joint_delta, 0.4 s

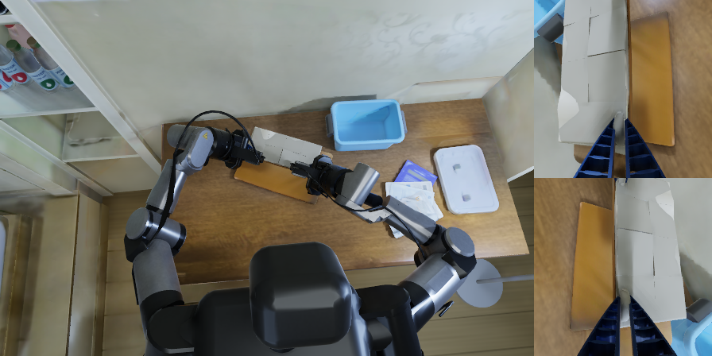R joints -36 -58 35 -117 132 -62 73, 452 -140 170, 50 34 -80, 85 -36 39, 9. L joints -66 29 -34 -53 -97 -72 7, 524 32 169, 12 -59 -80, -85 35 -39, 9. Camera 61 15 1290, 32 -2 -95, -9 -100 -1

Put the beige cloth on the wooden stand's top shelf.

R505504496501498497497491 L497504483499512505498491
